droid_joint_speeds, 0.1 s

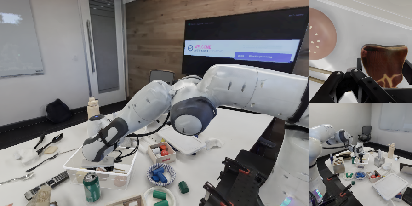R joints 31 82 -16 -57 22 139 50, 698 257 12, 4 1 -100, 63 78 3, 63. Camera 79 545 657, 63 -70 -35, -74 -68 3

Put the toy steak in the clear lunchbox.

[-0.01, 0.00, 0.01, -0.01, 0.01, 0.01, -0.01, 0.69]
